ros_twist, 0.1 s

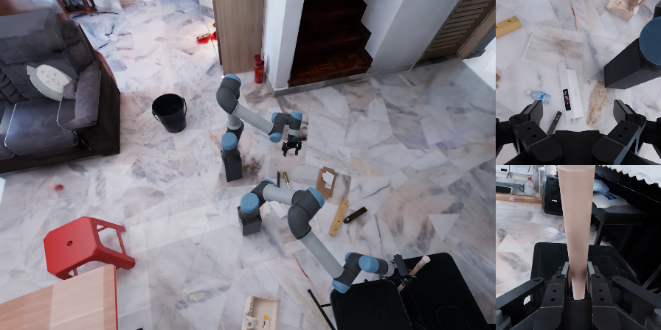R 657 -892 601, 84 -38 -39, -33 -92 20, 18. L 379 3 512, -23 -52 -82, -96 -2 28, 85. Camera -175 -786 1945, 15 48 -86, 96 -29 0

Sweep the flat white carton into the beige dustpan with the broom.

right_twist: {linear: {x: 0.010, y: 0.023, z: 0.045}, angular: {x: 0.18, y: 0.00, z: 0.09}}
right_gripper: {position: 0.000}
left_twist: {linear: {x: 0.012, y: -0.049, z: -0.017}, angular: {x: -0.12, y: 0.01, z: -0.14}}
left_gripper: {position: 0.085}
